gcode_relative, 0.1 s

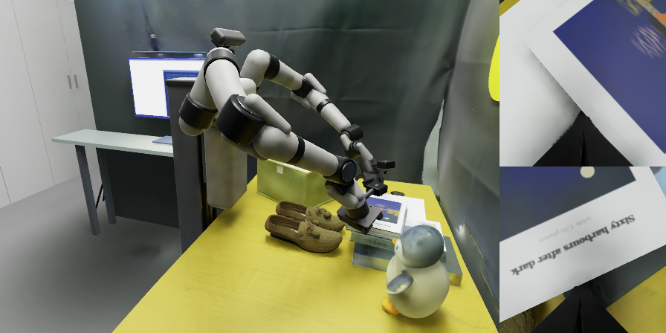R 491 -92 92, 31 42 -85, 82 -57 2, 0. L 532 155 91, 41 -50 -76, -78 -63 -1, 0. Base. Camera 442 -926 567, -32 88 -34, 94 34 0

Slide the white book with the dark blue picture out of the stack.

T1 G91 G1 X-0.3 Y0.1 Z0.0
